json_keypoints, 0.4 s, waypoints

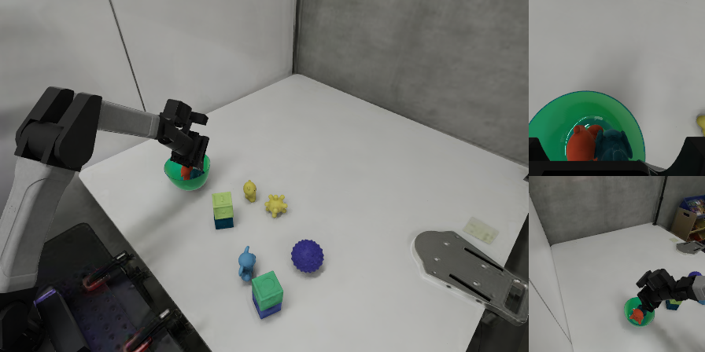R 513 234 100, 55 23 -80, 39 -92 1, 48. Camera 172 -414 721, 52 51 -69, 70 -71 0
{"arm": {"points": [447.3, 206.8, 196.5, 500.2, 265.1, 99.8, 526.4, 202.7, 100.2]}}

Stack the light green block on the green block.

{"arm": {"points": [429.1, 191.5, 279.1, 492.7, 246.1, 186.8, 511.5, 180.6, 186.1]}}
